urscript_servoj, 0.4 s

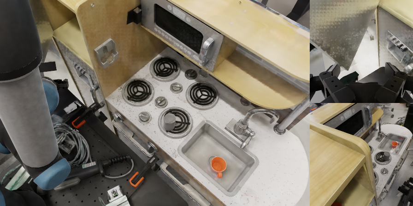R joints -177 -56 160 -210 -46 -50, 274 319 195, 17 70 -69, 89 -41 -20, 85. Camera 202 -289 921, 34 36 -87, 72 -69 0
servoj([-3.0897, -0.9844, 2.7884, -3.6573, -0.8065, -0.8813])
rq_move(1)

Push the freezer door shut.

servoj([-3.2169, -1.0832, 2.7385, -3.5343, -0.8509, -0.8544])
rq_move(0)
